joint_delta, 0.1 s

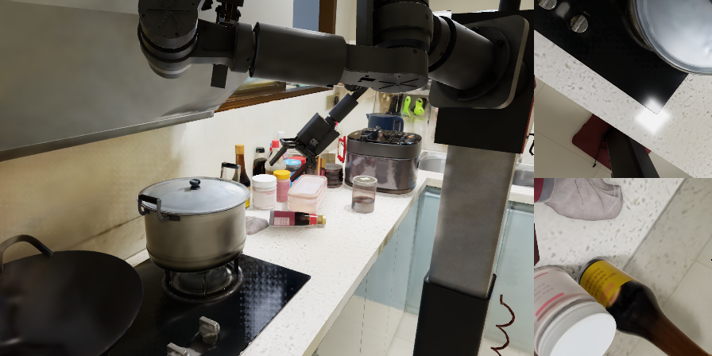R joints 0 79 -2 -87 42 62 -19, 483 63 157, 56 36 -74, 46 60 65, 84. L joints 13 19 -92 -112 -120 143 -122, 290 546 481, 24 1 -97, 65 -74 15, 86. Camera -176 1043 529, 56 -77 -31, -81 -59 0

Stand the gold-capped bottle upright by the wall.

R508503478495505489443502
